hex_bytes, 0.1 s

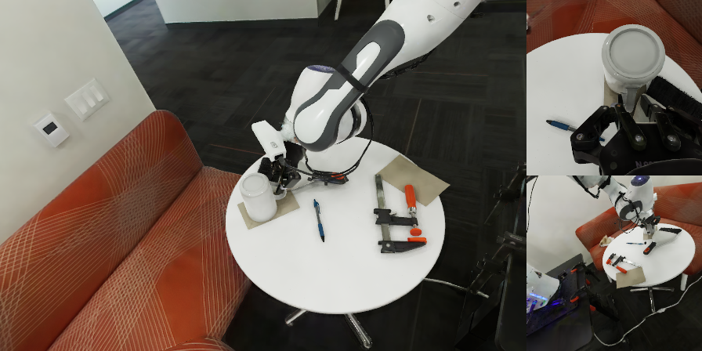R -83 633 552, -44 89 -16, -35 -1 94, 38. Camera 703, -14 72 68, 98 19 0

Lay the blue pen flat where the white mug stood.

7E07AF7BA85E7A6749915
